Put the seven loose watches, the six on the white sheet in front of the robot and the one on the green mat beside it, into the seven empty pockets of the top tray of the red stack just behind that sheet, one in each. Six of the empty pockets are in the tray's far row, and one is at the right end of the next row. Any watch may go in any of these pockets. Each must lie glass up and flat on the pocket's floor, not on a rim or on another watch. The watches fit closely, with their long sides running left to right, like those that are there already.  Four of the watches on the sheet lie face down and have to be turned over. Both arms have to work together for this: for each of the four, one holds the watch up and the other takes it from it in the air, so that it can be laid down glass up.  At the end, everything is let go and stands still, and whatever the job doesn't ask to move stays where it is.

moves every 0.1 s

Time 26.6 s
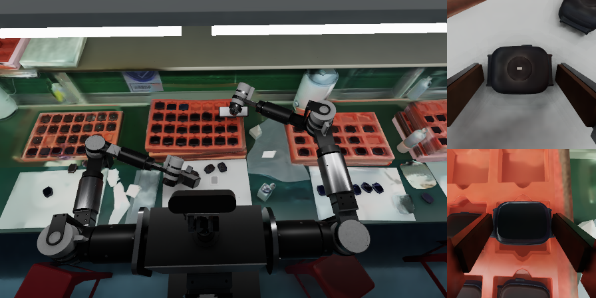C561 R510785463499585553600500502052e587704390 L458818390522585548591500459062e367736385

R500502500
R500502500
hold
hold
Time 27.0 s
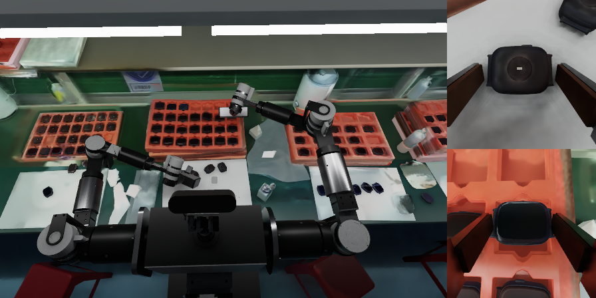C561 R510786463499585553600500502052e586705390 L458818390521585548591500459062e367736385

hold
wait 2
R500500500500500500514 L500500500500500500480
R500500500500500500510 L500500500500500500480
L500500500500500500490
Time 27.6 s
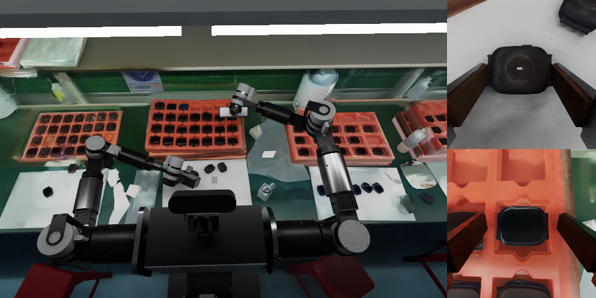C561 R510786463499585553600500502062e586705390 L458818390521585548591500459052e367736385

L500500500500500500490
L500500500500500500490
hold
R500497500 L500497500
R500494499 L501494500
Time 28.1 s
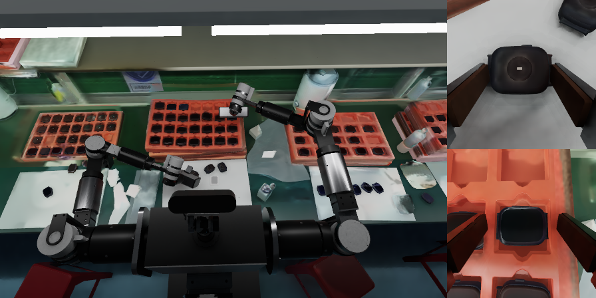C561 R510786463499585552600500502062e587704390 L458817390521585548591500459052e367736385

R499485491497502504500 L503483500498497497490
R499478483495503508500 L504473500495495495490
R499474474492506516500 L508463502491490490490
R498472465488509522500 L512456503487485485490
